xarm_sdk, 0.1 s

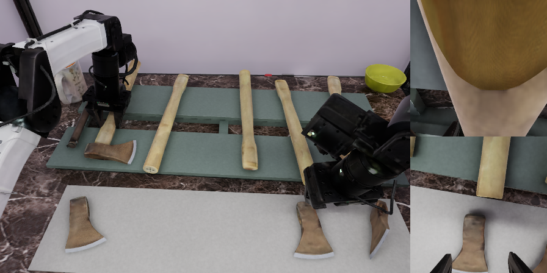R 212 -169 94, 33 8 -94, 16 -99 -2, 58. L 449 308 35, -17 13 -98, -3 -99 -12, 43. Camera -120 30 562, 71 4 -70, 5 -100 -1
right.set_servo_cartesian([211.9, -169.0, 93.8, -178.5, -19.6, 8.8])
right.set_gripper_position(522)
left.set_servo_cartesian([449.1, 308.3, 35.1, -172.8, 10.0, -0.3])
left.set_gripper_position(387)

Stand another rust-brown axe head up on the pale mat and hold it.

right.set_servo_cartesian([212.0, -169.0, 93.9, -178.5, -19.6, 8.8])
right.set_gripper_position(528)
left.set_servo_cartesian([459.1, 305.0, 64.7, -173.3, 3.8, -0.7])
left.set_gripper_position(394)
